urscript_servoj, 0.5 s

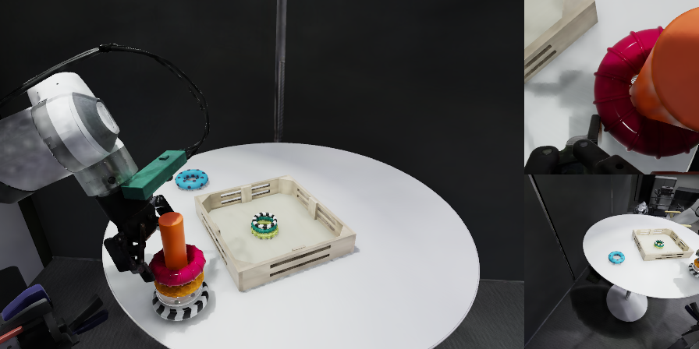R joints -16 2 14 -158 -72 159 -53, 392 -33 91, 21 -37 -90, -87 -49 1, 86. Camera 187 -491 533, 61 63 -48, 72 -70 1
servoj([-0.2775, 0.0384, 0.2435, -2.7656, -1.2515, 2.7673, -0.9321])
rq_move(6)

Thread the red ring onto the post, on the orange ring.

servoj([-0.2807, 0.0757, 0.2441, -2.7495, -1.3113, 2.7777, -0.8736])
rq_move(39)
